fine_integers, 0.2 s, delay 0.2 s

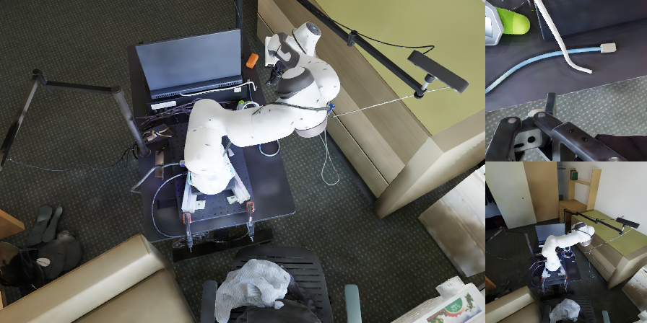R 319 441 63, -44 13 -89, 21 98 4, 88. Camera 0 -645 1473, 8 44 -90, 98 -19 0
31894,44115,6263,-2689,-26520,-1217,8800

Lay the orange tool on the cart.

31064,51465,5074,-5865,-25565,-2307,8800
